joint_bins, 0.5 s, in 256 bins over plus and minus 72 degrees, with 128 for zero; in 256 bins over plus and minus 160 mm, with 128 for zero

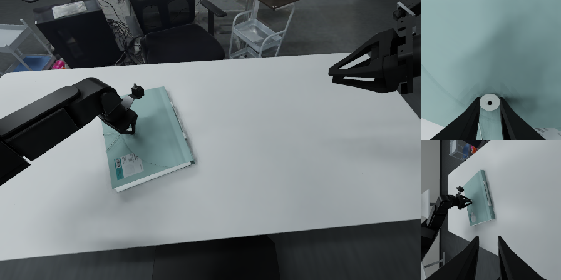R joints -27 39 7 -129 -80 -55 87, 486 -203 318, 37 68 -64, 5 -70 -71, 23. L joints 38 -45 -55 85 56 -1 -77, 547 283 52, 6 -3 -100, -55 -83 -1, 24. Torso joints 40. Base. Camera 217 26 547, 50 0 -86, 0 -100 0

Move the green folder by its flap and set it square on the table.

128 128 128 128 128 128 128 61 136 141 111 137 125 124 126 47 128 128 128 128
